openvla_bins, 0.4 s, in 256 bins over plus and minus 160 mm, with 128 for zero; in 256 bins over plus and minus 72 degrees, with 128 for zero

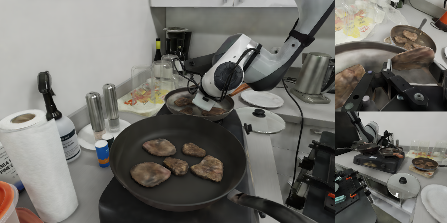R 152 -94 796, 2 -4 100, 96 -27 -3, 69. Camera 481, 1 -88 -48

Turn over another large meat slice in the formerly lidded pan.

128 129 128 128 128 128 102
